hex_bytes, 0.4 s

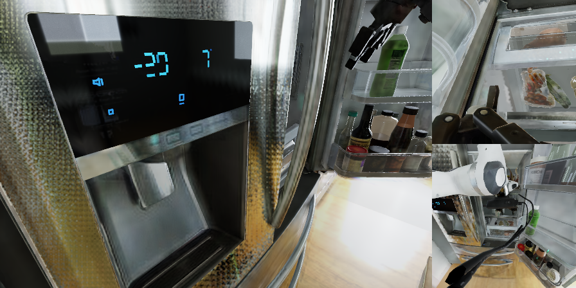R 381 67 630, -13 90 41, -80 15 -58, 74. Camera 498, -1 43 90, 100 3 0

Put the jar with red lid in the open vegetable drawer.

94280EA80962757B63237
